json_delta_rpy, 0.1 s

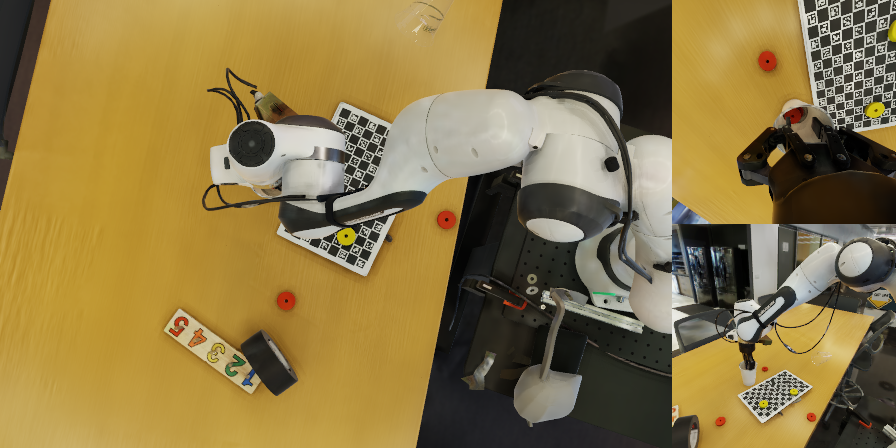R 668 80 80, -1 0 -100, -94 35 0, 39. Camera 488 219 1473, 3 -7 -100, -94 -35 0

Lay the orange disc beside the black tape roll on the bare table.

{"arm": {"position": {"x": -0.3, "y": 0.2, "z": 13.8}, "grip": 0.48}}
